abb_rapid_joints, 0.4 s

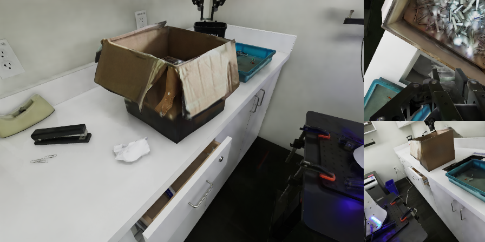R joints 15 12 -18 -88 3 101 68, 631 -9 310, 2 1 -100, 95 31 2, 28. Camera 398 623 439, 35 -68 -64, -89 -45 -1
MoveAbsJ [15.3,12.0,-18.2,-88.1,3.5,101.1,67.5], vmax, fine, tool0;
g_MoveTo 28.0;

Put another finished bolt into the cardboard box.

MoveAbsJ [19.5,19.6,-15.1,-80.3,4.2,99.6,75.5], vmax, fine, tool0;
g_MoveTo 0.1;
